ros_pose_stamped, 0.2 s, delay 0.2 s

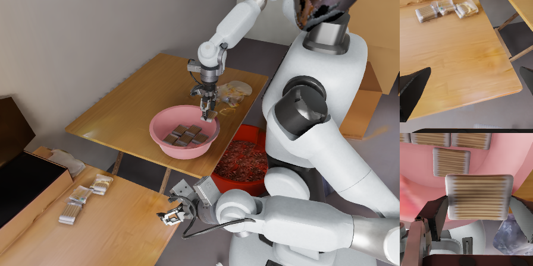R 393 -185 132, 0 -2 -100, -2 -100 2, 68. L 293 341 182, 79 -20 -58, -24 -97 0, 98. Camera -51 834 970, 33 -69 -65, -90 -43 0
right_pose: {position: {x: 0.3929, y: -0.1849, z: 0.1316}, orientation: {x: 1.000, y: -0.008, z: 0.000, w: 0.009}}
right_gripper: {position: 0.0677}
left_pose: {position: {x: 0.2931, y: 0.3413, z: 0.1816}, orientation: {x: 0.883, y: -0.108, z: 0.453, w: 0.056}}
left_gripper: {position: 0.0984}

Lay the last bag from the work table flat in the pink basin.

right_pose: {position: {x: 0.4189, y: -0.0817, z: 0.0650}, orientation: {x: 0.999, y: -0.052, z: -0.001, w: 0.000}}
right_gripper: {position: 0.0562}
